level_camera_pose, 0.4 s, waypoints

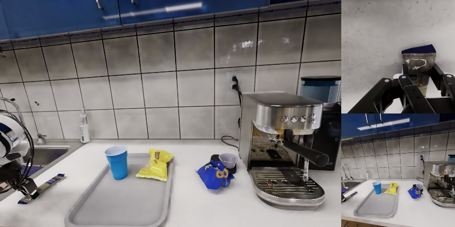R -536 400 510, 10 95 29, -94 0 35, 36. Camera 414, -2 25 97, 100 7 0
R366600378510595529406500535036

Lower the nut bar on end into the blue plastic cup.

R376572382500599517423489563020
